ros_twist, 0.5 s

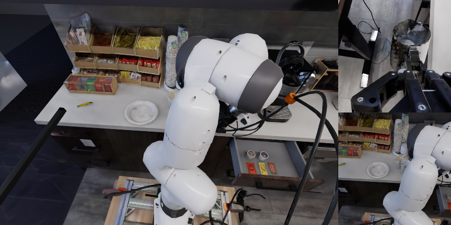R 363 -159 109, -9 53 -84, 99 15 -1, 15. Camera -204 2 852, 67 8 -74, 12 -99 0

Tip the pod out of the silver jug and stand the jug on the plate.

twist: {linear: {x: -0.016, y: -0.118, z: -0.016}, angular: {x: -0.13, y: -0.02, z: -0.05}}
gripper: {position: 0.000}
